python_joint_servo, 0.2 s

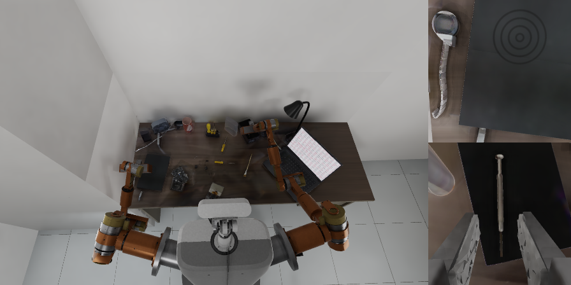R joints 160 -90 -81 -65 1 90 2, 689 -225 121, 44 7 -90, 15 -99 0, 20. L joints 48 87 -91 -117 -7 123 -19, 432 452 136, 29 1 -96, -2 -100 -1, 84. Camera -98 27 1446, 47 -1 -88, -4 -100 -1
right.servo_j([2.792, -1.563, -1.415, -1.139, 0.019, 1.565, 0.030])
right.gripper.move(0.020)
left.servo_j([0.839, 1.523, -1.582, -2.038, -0.115, 2.148, -0.329])
left.gripper.move(0.084)

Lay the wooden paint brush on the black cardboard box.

right.servo_j([2.740, -1.591, -1.451, -1.202, -0.026, 1.604, 0.129])
right.gripper.move(0.021)
left.servo_j([0.833, 1.520, -1.584, -2.037, -0.118, 2.153, -0.328])
